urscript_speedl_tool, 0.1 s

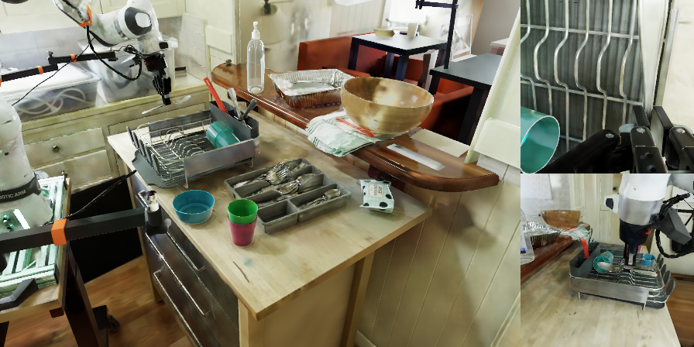R -335 498 1302, 21 95 -25, -56 32 76, 7. Camera 684, 0 52 85, 100 -1 0

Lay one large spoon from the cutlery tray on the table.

speedl(in_tool([0.024, 0.132, -0.043, 0.04, 0.01, 0.00]), a=5)
rq_move(254)
